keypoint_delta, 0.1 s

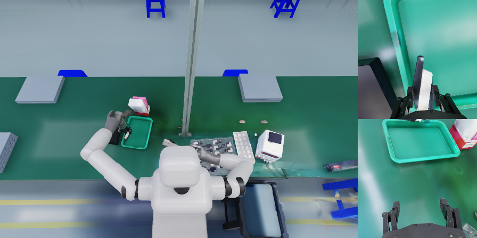R -84 1274 501, -67 60 44, 36 -26 90, 71. L -385 1324 628, 2 100 8, 98 0 -20, 34. Camera 1402, 1 87 49, 100 -1 0

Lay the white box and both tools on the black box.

R500500500498501496502499504 L447498503466500509532500491
